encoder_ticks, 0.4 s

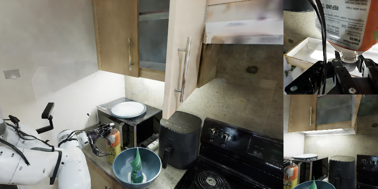R joints -25 -58 96 -158 -66 128 154, 390 199 290, 88 -40 25, 41 91 0, 31. Camera -225 -515 836, 75 57 -33, 61 -79 0
1763,1387,3139,251,1296,3499,3798,31

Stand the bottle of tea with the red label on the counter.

1762,1387,3140,251,1294,3499,3797,58
